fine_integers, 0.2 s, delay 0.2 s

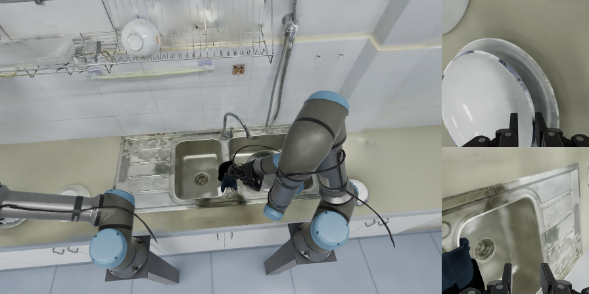R 316 -66 215, 18 68 -71, 18 69 70, 31. L 240 1079 61, 43 -25 -87, -76 41 -50, 19. Camera -175 3 1266, 53 -3 -85, -8 -100 -1
31636,-6594,21503,3547,27990,11412,3092,23958,107904,6084,-14387,24172,-6551,1940

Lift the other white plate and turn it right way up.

31637,-6603,21500,3537,27970,11418,3025,25028,105099,11674,-12184,26855,-4824,6120
